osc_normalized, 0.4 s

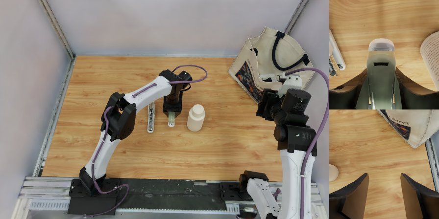R 245 -342 295, 85 -12 -51, -15 -99 -1, 50. L 325 -7 73, 14 -3 -99, -6 -100 2, 29. Camera -174 10 970, 50 2 -86, 2 -100 -1

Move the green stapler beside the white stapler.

[0.000, 0.000, 0.000, 0.000, 0.000, 0.000, -0.09, 0.004, 0.011, -0.101, 0.016, 0.008, 0.021, 0.60]
